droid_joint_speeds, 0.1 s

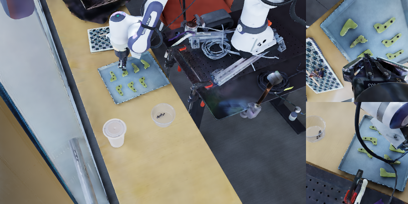R joints -14 53 -3 -104 4 157 9, 585 -181 33, 0 0 -100, 48 88 0, 5. Camera 849 869 1241, -22 -54 -82, -93 38 0

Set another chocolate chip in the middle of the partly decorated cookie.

[0.00, -0.01, 0.00, -0.01, 0.00, 0.01, 0.00, 1.00]
